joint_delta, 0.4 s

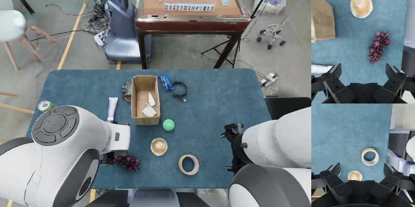R joints 1 -41 -1 -154 0 112 44, 324 -246 307, -2 2 -100, -100 -2 2, 85. L joints -7 -29 -11 -158 -7 130 31, 344 137 228, 1 -1 -100, -100 -3 -1, 85. Camera 293 -19 765, 39 1 -92, 3 -100 0

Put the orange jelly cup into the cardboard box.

L479692393545512642350500
